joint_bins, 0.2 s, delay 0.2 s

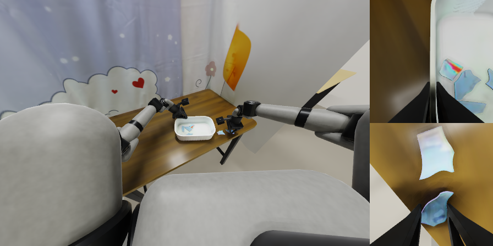R joints -44 55 -58 -102 -14 36 -67, 486 -247 25, -2 0 -100, 100 -4 -2, 30. L joints -29 24 -26 -83 -6 15 -73, 585 40 65, 1 -71 -71, -100 -1 0, 7. Torso joints 577. Base. Camera 66 56 549, 69 -1 -72, -3 -100 -1

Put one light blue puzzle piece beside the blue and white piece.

129 127 128 129 127 127 129 68 128 128 128 128 128 128 128 8 128 128 128 128
